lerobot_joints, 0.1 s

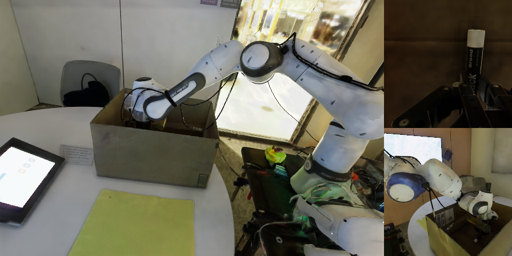R joints -33 69 24 -71 -29 132 -8, 698 -189 35, -2 4 -100, -8 100 4, 17. Camera 467 527 628, 1 -86 -52, -98 -10 15
{"j1.pos": -32.8, "j2.pos": 69.0, "j3.pos": 24.5, "j4.pos": -70.6, "j5.pos": -28.6, "j6.pos": 132.0, "j7.pos": -8.1, "grip.pos": 19}

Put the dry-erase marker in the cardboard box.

{"j1.pos": -31.4, "j2.pos": 70.8, "j3.pos": 23.2, "j4.pos": -67.7, "j5.pos": -30.2, "j6.pos": 132.6, "j7.pos": -7.6, "grip.pos": 6}
